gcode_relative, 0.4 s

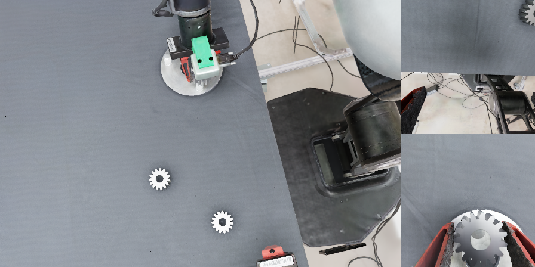R 208 -160 77, -1 43 -90, 100 1 0, 42. L 173 237 159, -15 -7 -99, 2 -100 7, 93. Camera 273 132 709, -6 -26 -97, -98 22 0

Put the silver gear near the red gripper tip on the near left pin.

T1 G91 G1 X1.5 Y0.4 Z-11.6 A0.0 B0.0 C0.0 S26.4
